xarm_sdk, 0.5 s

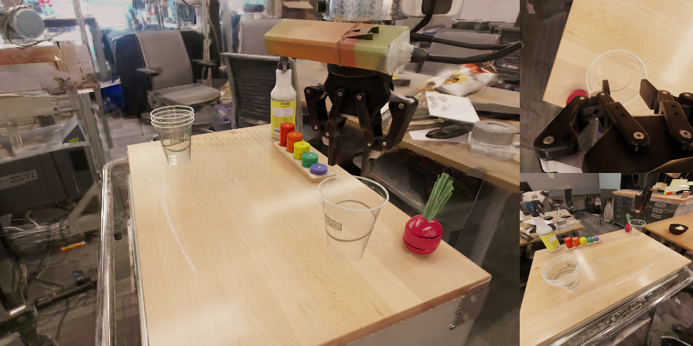R 571 -153 153, 0 -3 -100, 1 100 -3, 44. Camera 207 -332 343, 65 61 -46, 68 -73 -2
arm.set_servo_cartesian([570.9, -152.8, 153.5, -178.3, -0.2, 179.2])
arm.set_gripper_position(434)

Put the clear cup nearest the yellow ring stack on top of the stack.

arm.set_servo_cartesian([575.0, -157.3, 140.5, -180.0, 0.1, 180.5])
arm.set_gripper_position(438)
